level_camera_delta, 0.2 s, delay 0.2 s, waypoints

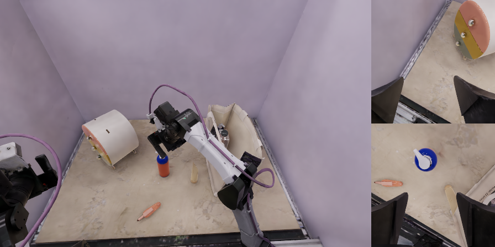R -57 603 433, -32 88 35, 74 0 68, 83. L -455 510 253, -47 43 78, 86 0 51, 87. Camera 839, 1 71 70, 100 -2 0

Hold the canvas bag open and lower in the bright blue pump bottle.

R484511506504496503501 L500501500500500500500
